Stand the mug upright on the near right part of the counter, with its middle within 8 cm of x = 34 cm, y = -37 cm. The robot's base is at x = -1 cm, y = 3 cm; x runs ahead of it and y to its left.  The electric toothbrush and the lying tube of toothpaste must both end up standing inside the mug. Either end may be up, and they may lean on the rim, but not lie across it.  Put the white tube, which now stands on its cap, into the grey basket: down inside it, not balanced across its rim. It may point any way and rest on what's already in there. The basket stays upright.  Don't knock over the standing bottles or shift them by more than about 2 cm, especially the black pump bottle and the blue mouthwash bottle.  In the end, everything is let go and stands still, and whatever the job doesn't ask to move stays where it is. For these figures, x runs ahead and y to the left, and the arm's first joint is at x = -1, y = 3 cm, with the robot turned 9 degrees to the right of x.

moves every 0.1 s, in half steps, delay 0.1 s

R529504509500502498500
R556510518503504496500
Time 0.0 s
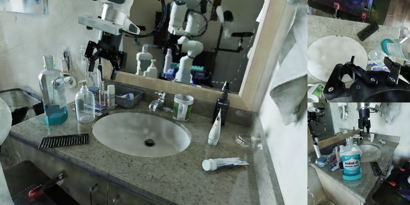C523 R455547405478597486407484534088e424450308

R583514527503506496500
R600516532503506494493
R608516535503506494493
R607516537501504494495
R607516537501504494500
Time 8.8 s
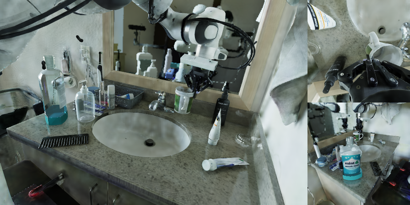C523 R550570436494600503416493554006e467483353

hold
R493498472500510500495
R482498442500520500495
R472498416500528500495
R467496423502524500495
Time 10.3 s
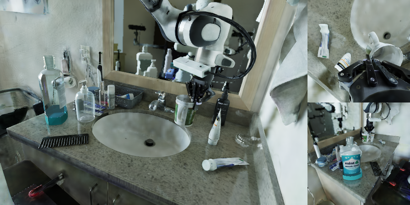C523 R544570404495600503446494584006e455463336

R444496405503532496495
R448494424505524497495
R447494422505526497495
R447494418505528497495
R445496407505532497495
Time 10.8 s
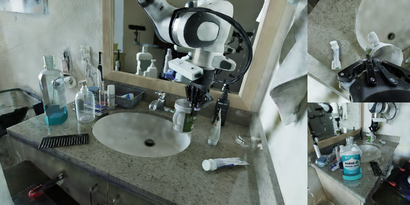C523 R540569390496600503462495592006e449458327

R450496424505524497495
R449494422505524497495
R449494418507528497495
R449494410507532497495
R454494425507524497495
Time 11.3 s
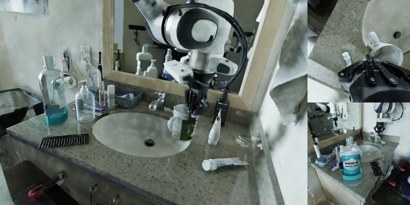C523 R535569374497600503482496598006e443454317

R455494421507524497495
R456494417505528495495
R457496409505532495495
R462496428507524495495
R464496427507524495495
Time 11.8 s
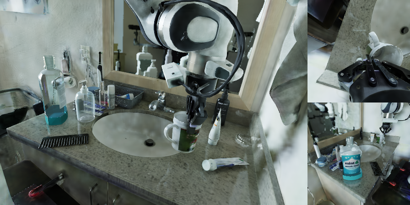C523 R531569359498600503500497600006e437451308

R469496423507528495495
R473498412507532495495
R484500408507534495495
R492500405507536495495
R499500411505536495495
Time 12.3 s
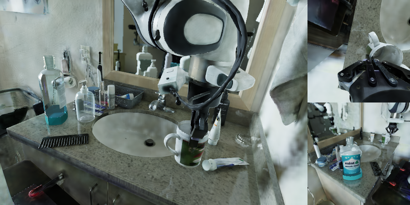C523 R531569342499600504521497598006e432451301

R513502417505534495495
R523502425505534495495
R530504432505532495495
R527504448503526496495
R524518466503518496495
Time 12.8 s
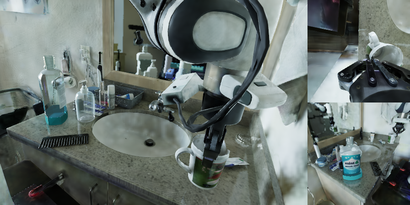C523 R536569326501600504542496591006e432451299

R520530481503512496495
R514538490503510496495
R511538494504508499495
R507532497504506499495
R507526497505506497495
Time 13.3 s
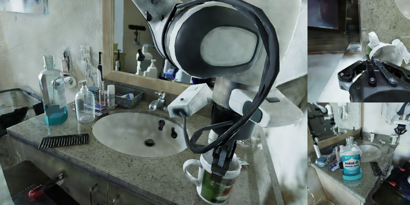C523 R539574322501600503547497588006e435451301

R506522499505504497495
R504518499507504497495
R504518499507504497495
R504516501507504497495
R502512502507502497526
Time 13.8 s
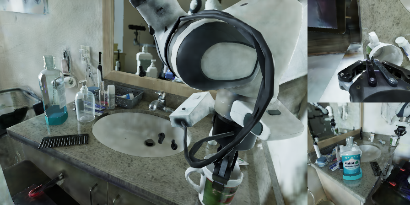C523 R541578321501600503550497587006e438452303

R499506504505500497526
R497504504505498497523
R495506505504498499513
R491508505
R489510504
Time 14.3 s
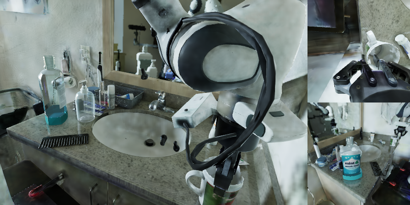C523 R542577321502600504551496586032e439452303

R489510502
R490508500
R492504501
R496500501
hold
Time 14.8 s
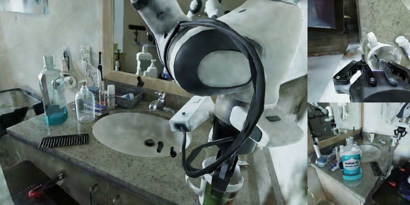C523 R541579321502600505550495586032e439452303

R500496502
R500496502
R500496502
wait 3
R498452500
R498404500
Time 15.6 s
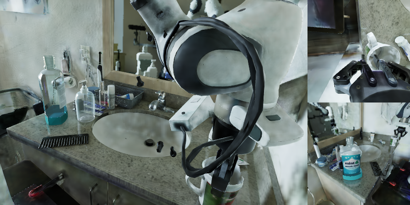C523 R541578321503600505550494587032e437451302

R502378525497500495505
R507366550492500490505
R510404573488500486512
R512448583484500485509
R513486586482500487506
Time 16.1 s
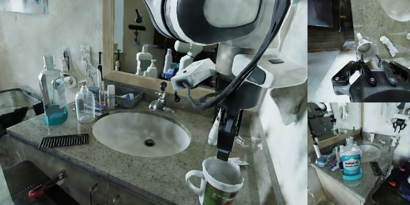C523 R543558332511599505546491588045e429451298

R515504564483502491500
R525510567484502487508
R532510573484502485508
R536508585485502483505
R532508573486502485500
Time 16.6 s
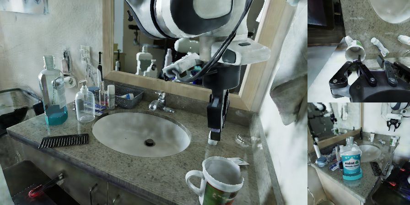C523 R544557345519598498544493589054e429450302

R534508575486500485509
R537508580485500483509
R539508590485500481506
R533510577486502485500
R535510581486502485508
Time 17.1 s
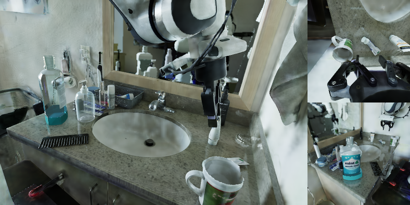C523 R547557360529595492542495591063e433451307

R538510584487500483508
R540508594485500481506
R535510579489500484500
R534512583487500483509
R535512587487500483508
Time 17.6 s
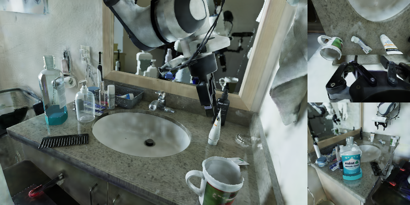C523 R550556373538592488539496592074e438452314

R536510594485500481505
R533510581487502483500
R530512572486502485509
R528510562486504487509
R527508555488504488506
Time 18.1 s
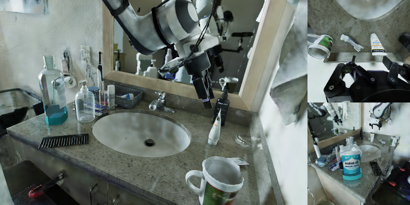C523 R553556387546587485537497593088e443454321

R524508549488504490500
R523508543490502490500
R520510536490502490500
R519510532491504492500
R515510531491504492500
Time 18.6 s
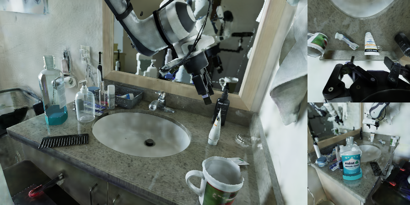C523 R555556393550585483536498593088e445456325

R515510531491504492500
R515510531491504492500
R514510525491504492500
R513510519493504495500
R512510514493502495500
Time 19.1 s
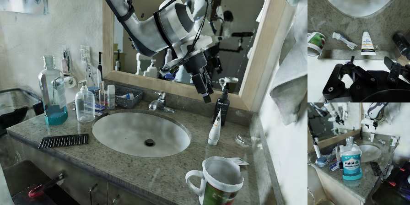C523 R556556396551584481536498593088e447457328

R510510512493502495500
R508510510493504495500
R508510512493504495500
R506510511494502497500
R507508509
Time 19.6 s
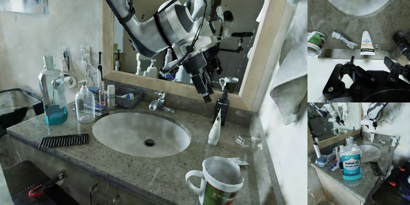C523 R556557397552583479537500593088e447458329

R508504501
R507498497
R503496494
R499496496
R496498497
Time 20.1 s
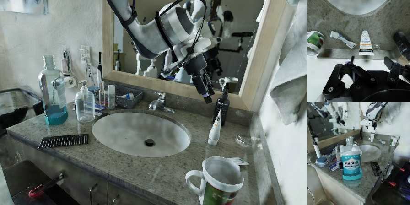C523 R558558398553582478538501593088e449459331

R494498499
R494498499
R494498497
R496498497
R497498495
R497498495
R512524490
R525550486
R535568484
R545582488
R546580494
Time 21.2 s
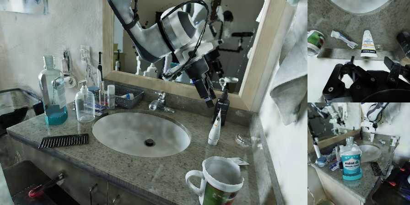C523 R560563395552582476538503593088e450460332

R545572496
R542558501506500499500
R540546505507500497500
R535534510507500497500
R530528511
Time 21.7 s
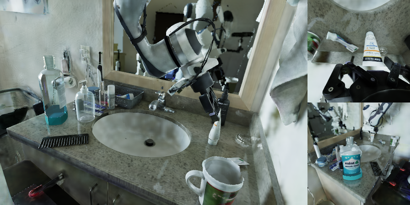C523 R565573392552582476538503592088e455463335

R524520512504500499460
R522516512504500499460
R520514514504500499460
R518512511504500499460
R516512511504500499460
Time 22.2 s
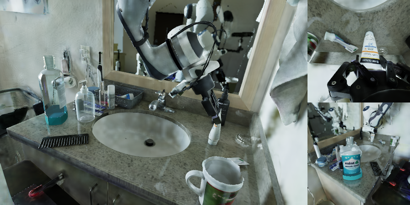C523 R566574392552582476538503592060e456464336

R516514511504500499460
R514514511504498499460
R511514508504498499460
R505514507
R497514504
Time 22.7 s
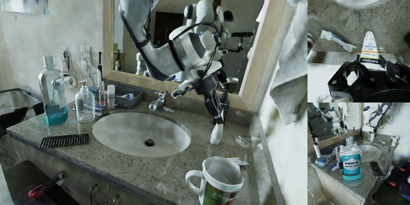C523 R569574393554582478538500593060e457465337

R495512503
R493512503
R489490504
R483468505
R479446506
R477424506
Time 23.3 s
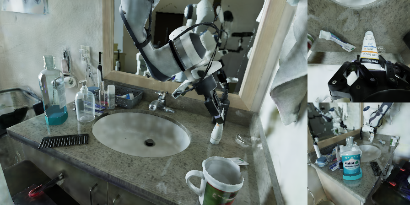C523 R568573394554582479537500593060e457465336

R480424499
R481434491
R482452485
R482464485495500505490
R480470484495500505490
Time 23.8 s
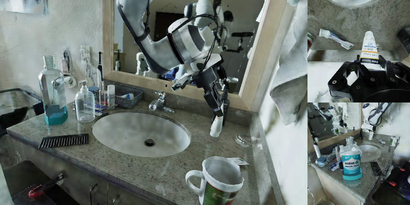C523 R568568396554581480538498593060e455463335

R484472487
R487478492
R489490494
R490500496
R494506497
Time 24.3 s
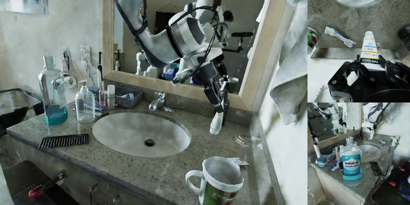C523 R566563394553582479538500593060e453462333

R498506500
hold
R504500501
R504498501
R504500501
R504500503
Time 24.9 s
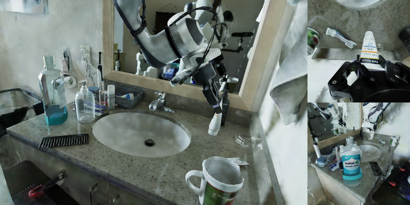C523 R565564394553582478537501593060e453461333

R504500503
R504500503
R504500503
R504500503
R479486517503500507490
R454474529505500515490
R433460537508498522490
R442460528505498517490
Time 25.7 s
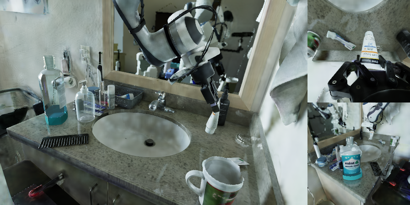C523 R561563397548586481538499592060e451460332

R439456526503498519490
R433456525502498521490
R424456529504496525490
R441464522503496519490
R439462522503496519490
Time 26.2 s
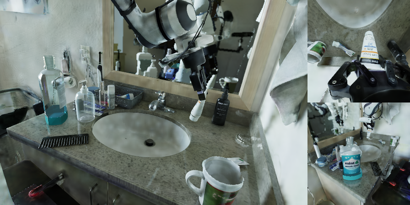C523 R548555404537592486538499593060e447458329

R435462523502498521490
R426456530504498525490
R443462525502498521490
R440462528502496521490
R436464529504496523490
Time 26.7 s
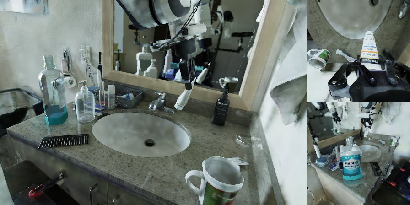C523 R537549409525596491537499593060e443456327

R427462536506496525490
R445468527502498521490
R442472530504498521490
R437476536504498523490
R428476542505496527490
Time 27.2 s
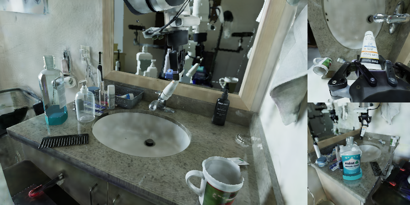C523 R524544416511599496537499593060e442455327

R443480535504496521490
R444484539504496521490
R441490545506498525490
R432492551505498527490
R450496542504498523490
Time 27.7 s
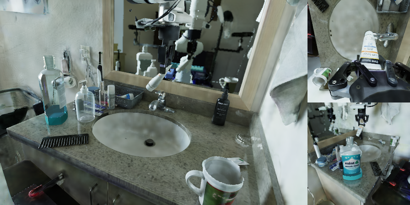C523 R511540424496600502536499593060e441456328

R453504549504498523490
R450512554506498525490
R442518563505496527490
R457516551504496523490
R458520554504498523490
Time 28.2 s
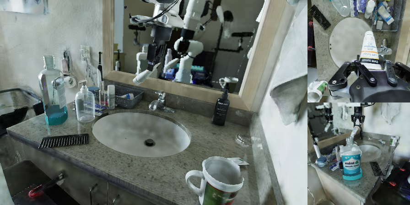C523 R499542433482598507535499594060e442457331

R455524557504498525490
R448530564505498527490
R462526552504498521490
R464530555504498521490
R463534561506498523490
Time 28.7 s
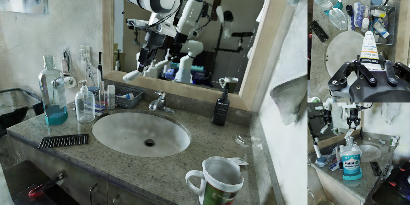C523 R490546442470595511534500594060e445459336

R456540567508498526490
R468534555504498521490
R469538560504498521490
R466538565506498521490
R459542572508498524490
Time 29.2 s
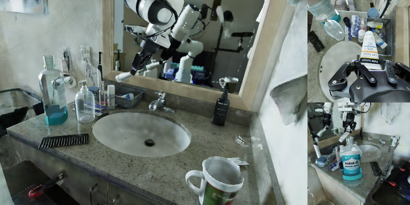C523 R481552451457589515534501594060e448463341

R471536560507498519490
R471540562507500519490
R470542566508500522490
R463548573508500524490
R475540561507500517490
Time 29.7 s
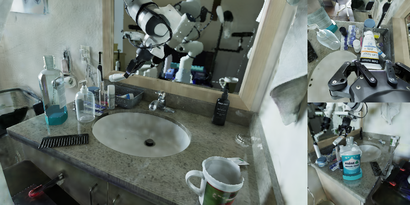C523 R471559462444581518532501595060e452469349

R478554555505500515490
R477562553506502513490
R475570552506502513490
R480560543504502511490
R488558534503502507490
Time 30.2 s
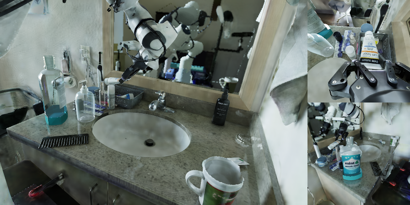C523 R464570469438576520531501595060e455476355

R496552526
R498546522
R499540518
R501536516
R502530514
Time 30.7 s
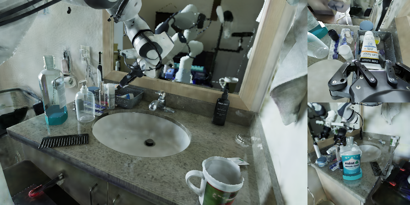C523 R462578471437575520531501595060e456480358

R502528513
R502526513
R502526513
R500526512
R502522511
